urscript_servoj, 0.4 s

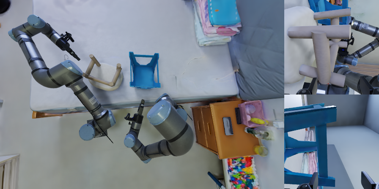R joints 33 -109 -125 -138 59 99, 162 -88 718, 89 -41 19, -19 4 98, 71. L joints 293 -152 -31 -166 75 84, 568 361 717, -77 -61 -18, -12 -15 98, 71. Camera 95 -31 1598, 13 -6 -99, -16 -99 4
servoj([0.5772, -1.9085, -2.1892, -2.4114, 1.0252, 1.7269]) # right
rq_move(48) # right
servoj([5.1182, -2.6486, -0.5448, -2.8997, 1.3106, 1.4748]) # left
rq_move(47) # left

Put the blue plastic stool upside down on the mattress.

servoj([0.6177, -1.8786, -2.1878, -2.4369, 1.0646, 1.7145]) # right
rq_move(49) # right
rq_move(48) # left
